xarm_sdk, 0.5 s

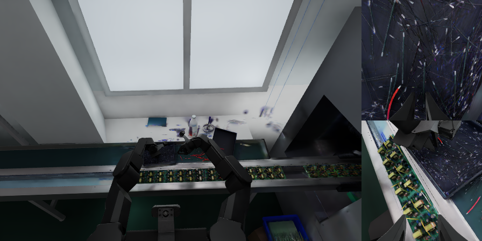R 561 -57 165, 2 71 -70, 77 -46 -44, 33. L 621 111 27, 7 -15 -99, -91 -42 0, 11. Camera -109 -54 1141, 70 -1 -72, -3 -100 -2
right.set_servo_cartesian([560.8, -56.9, 164.6, -148.0, -34.2, 40.2])
right.set_gripper_position(281)
left.set_servo_cartesian([621.5, 111.3, 26.5, -179.8, -9.7, -65.0])
left.set_gripper_position(96)

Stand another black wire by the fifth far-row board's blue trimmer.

right.set_servo_cartesian([560.9, -57.0, 164.8, -148.0, -34.2, 40.2])
right.set_gripper_position(289)
left.set_servo_cartesian([614.5, 113.5, 14.0, -180.7, -9.3, -64.8])
left.set_gripper_position(84)
